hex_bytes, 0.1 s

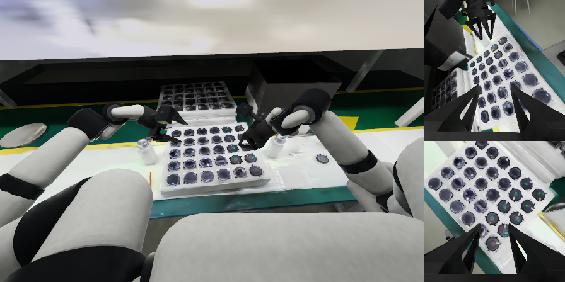R 121 393 382, -43 84 34, 61 0 79, 52. L -103 340 370, 77 63 13, -24 46 -85, 61. Base. Camera 568, 0 72 69, 100 0 0

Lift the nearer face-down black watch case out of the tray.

8007EC83C8087F87FC6CB800800800800800800550800800800
